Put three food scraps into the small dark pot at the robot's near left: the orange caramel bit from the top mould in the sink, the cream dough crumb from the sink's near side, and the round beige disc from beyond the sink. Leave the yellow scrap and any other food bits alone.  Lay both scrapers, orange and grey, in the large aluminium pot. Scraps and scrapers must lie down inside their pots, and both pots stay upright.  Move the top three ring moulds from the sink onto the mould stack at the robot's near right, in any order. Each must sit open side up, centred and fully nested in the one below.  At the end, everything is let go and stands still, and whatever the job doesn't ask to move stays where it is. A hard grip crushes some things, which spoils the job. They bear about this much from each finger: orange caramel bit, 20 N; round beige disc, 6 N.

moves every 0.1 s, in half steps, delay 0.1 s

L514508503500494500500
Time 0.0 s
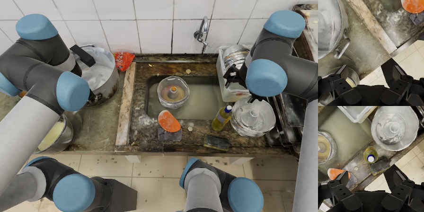C562 R569645340501600501572500431085 L427646342502600499575498434085

L528518506500488500500
L561542512500474500500
L587560516500464502500
L615580522498452502500
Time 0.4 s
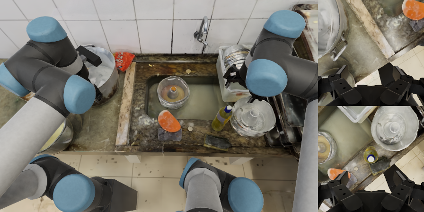C562 R569645340501600501572500431085 L436651345502600500584499445085

L623586523498448502500
L627592525498446502500
L627592523498446502500
L627592525498446502500
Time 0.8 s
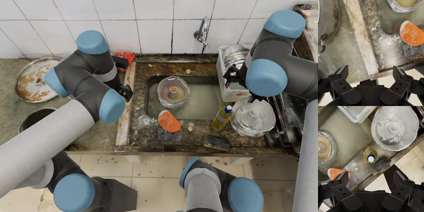C562 R569645340501600501572500431085 L457664349502600500596499471085

L627590523498446502500
L627590523498446502500
L625590523498446502500
L617600522500444502500
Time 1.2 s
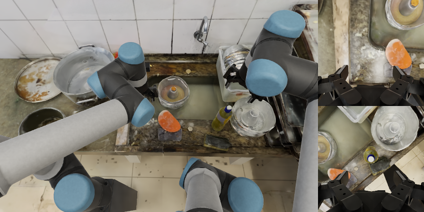C562 R569645340501600501572500431085 L480680354501600500600499505085

L609610520500442502500
L581626514500462502500
L557634510498482502500
L524614504
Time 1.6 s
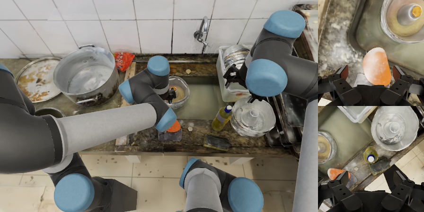C562 R569645340501600501572500431085 L498700358501600500594499535085

L508590501
L498546496
L496524496
L496506496
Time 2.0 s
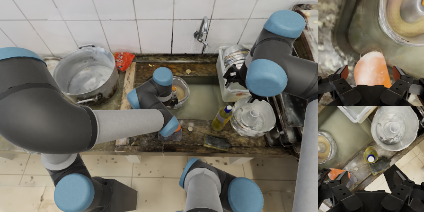C562 R569645340501600501572500431085 L501714358500600500594500535085

L494504496
L496504496
L496504496
L498504498
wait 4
L502518500500504504500
L504536502498508506500
L506552504498508506500
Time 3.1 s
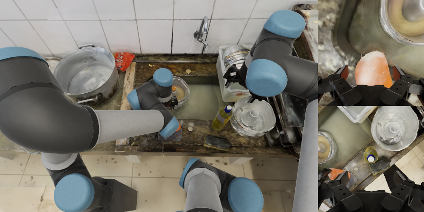C562 R569645340501600501572500431085 L501717358498600499594502533085

L506552504500504504500
L504540504
L502528502
L500512502
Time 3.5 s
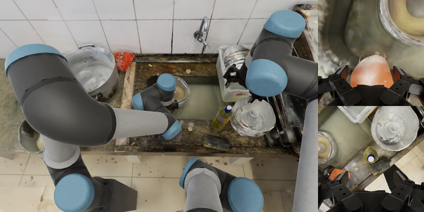C562 R569645340501600501572500431085 L501724358496600499595504532085

L500504500
hold
hold
L500500502
hold
L500502502
hold
L500500500
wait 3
L500498500
L500496500
L500496500
hold
L500496500500500500485
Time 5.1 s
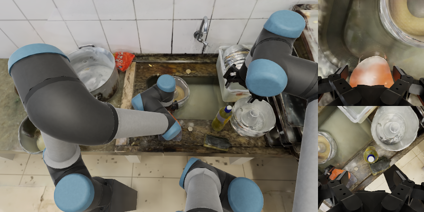C562 R569645340501600501572500431085 L501725358496600499595504532085

L500496500500500500485
L500496500500500500486
L500494500
L500498500
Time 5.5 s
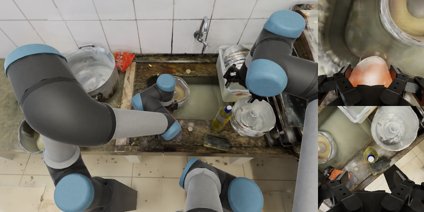C562 R569645340501600501572500431085 L501724358496600499595504532073

hold
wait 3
L502476500
L504452500
L496402506
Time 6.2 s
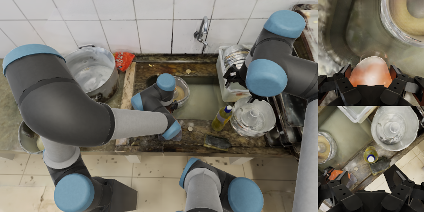C562 R569645340501600501572500431085 L501721358496600499595504532073

L487370511
L458352525500500498487
L435360536
L400384549
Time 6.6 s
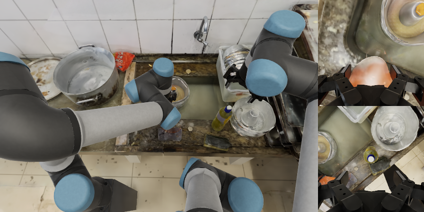C562 R569645340501600501572500431085 L494697361496600498595504532073

L384404556
L365432565
L361446566502500496490
L355456568
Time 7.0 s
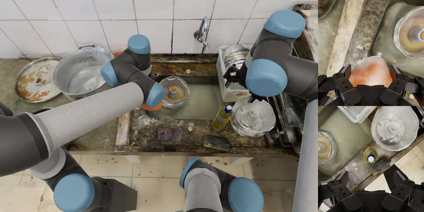C562 R569645340501600501572500431085 L474684371496600498595504532074

L357456566
L357456566
L357456566
L355458566500500498490
